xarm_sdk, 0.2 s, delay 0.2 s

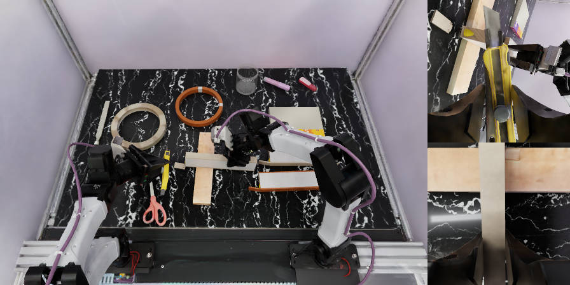R 299 -25 54, 1 70 -72, 100 -4 -2, 22. L 238 182 146, 65 -61 -45, 30 -34 89, 35. Camera -174 7 949, 52 2 -85, 1 -100 -2
right.set_servo_cartesian([299.5, -25.2, 54.1, -178.8, -44.2, 87.1])
right.set_gripper_position(215)
left.set_servo_cartesian([238.3, 182.0, 145.8, 116.9, -2.6, 45.8])
left.set_gripper_position(347)

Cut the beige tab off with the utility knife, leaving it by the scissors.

right.set_servo_cartesian([299.5, -25.2, 54.0, -179.0, -44.2, 87.2])
right.set_gripper_position(0)
left.set_servo_cartesian([238.0, 213.5, 118.2, 127.5, -23.2, 41.2])
left.set_gripper_position(0)
